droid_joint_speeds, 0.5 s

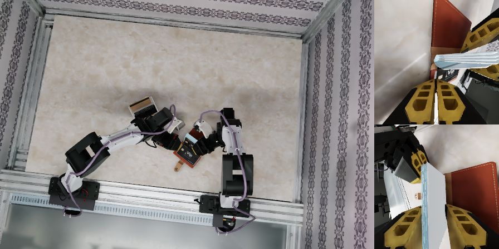R joints 5 103 53 -54 -42 -44, 220 -169 37, -26 64 -72, 60 -48 -64, 30. L joints -45 120 70 -16 40 -34, 214 -91 18, -26 -65 -71, -28 -65 70, 0. Camera 55 -150 1451, 18 2 -98, 11 -99 0

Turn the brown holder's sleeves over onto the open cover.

[0.00, 0.04, 0.01, -0.03, -0.04, -0.01, 0.75, 0.00, 0.00, 0.00, 0.00, 0.00, 0.00, 1.00]
